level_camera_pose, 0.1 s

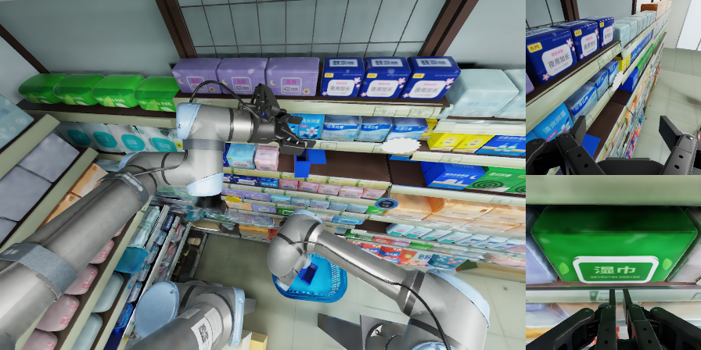R 62 1253 464, 15 64 75, 98 -1 -19, 11. L 84 383 384, 89 41 23, 25 0 -97, 87. Camera 765, -8 83 55, 100 10 0
R515813366515564575598499481011 L521596346589541523525500403087

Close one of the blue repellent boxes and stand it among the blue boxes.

R514808361515564575598499481025 L521596346589541522525500403088
